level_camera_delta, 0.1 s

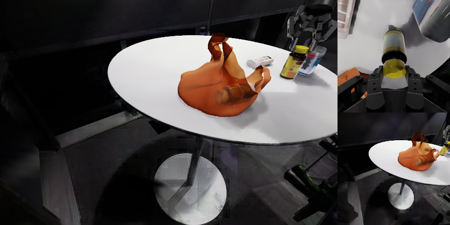R 441 150 550, -27 84 -47, 87 0 -50, 38. Camera 261, 2 62 78, 100 -3 0

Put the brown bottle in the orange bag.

R500499500500500500462
